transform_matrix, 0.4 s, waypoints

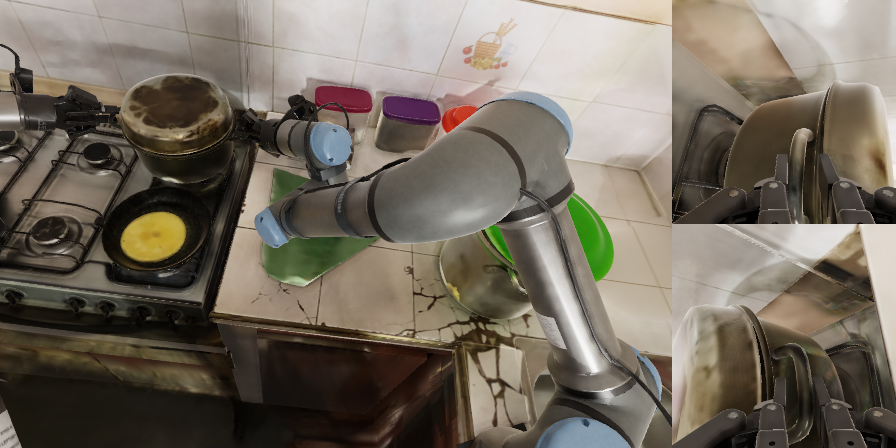R 810 -67 77, 74 45 -51, -23 -53 -81, 20. L 901 228 79, 29 -88 -37, 0 -39 92, 22. Camera 80 3 751, 52 -26 -81, -27 -95 13
right matrix: 0.635 -0.234 0.736 0.810 -0.718 -0.532 0.450 -0.067 0.286 -0.814 -0.506 0.077; gripper: 0.020
left matrix: 0.956 -0.003 0.295 0.901 0.271 -0.387 -0.882 0.228 0.117 0.922 -0.369 0.079; gripper: 0.022

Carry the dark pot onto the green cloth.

right matrix: 0.735 -0.155 0.660 0.790 -0.616 -0.560 0.554 -0.101 0.284 -0.814 -0.507 0.130; gripper: 0.000
left matrix: 0.903 0.052 0.427 0.835 0.413 -0.379 -0.828 0.203 0.119 0.924 -0.364 0.131
